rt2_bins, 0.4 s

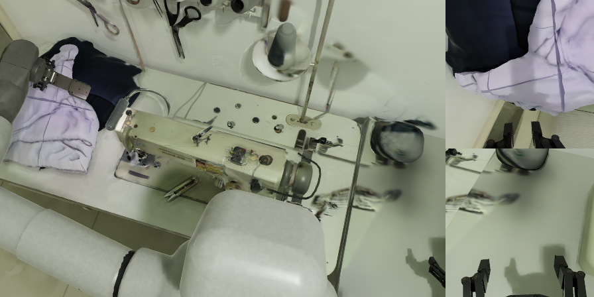R 262 -442 179, 78 28 -56, 35 -94 2, 72. L 454 677 199, 39 32 -86, -92 13 -37, 21. Camera -35 22 1131, 40 12 -91, 28 -96 0

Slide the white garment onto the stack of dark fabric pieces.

0 128 128 128 128 128 128 0 134 120 123 88 106 203 205
